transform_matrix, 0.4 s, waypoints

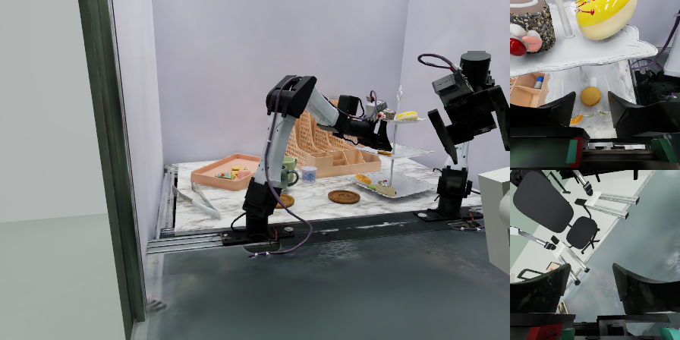R -282 -91 297, -76 56 -34, 65 61 -45, 88. L 239 -204 178, 5 -97 -24, -100 -5 0, 68. Camera -875 492 478, 93 -19 -30, -20 -98 0
right matrix: 0.049 0.653 -0.756 -0.282 0.561 0.608 0.561 -0.091 0.826 -0.452 -0.336 0.297; gripper: 0.088
left matrix: 0.014 -0.999 0.046 0.239 -0.237 -0.048 -0.970 -0.204 0.972 0.002 -0.237 0.178; gripper: 0.068

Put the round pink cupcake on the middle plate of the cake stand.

right matrix: 0.049 0.652 -0.757 -0.282 0.561 0.609 0.561 -0.091 0.826 -0.452 -0.336 0.297
left matrix: -0.021 -0.998 0.059 0.231 -0.192 -0.054 -0.980 -0.139 0.981 -0.032 -0.190 0.239; gripper: 0.069
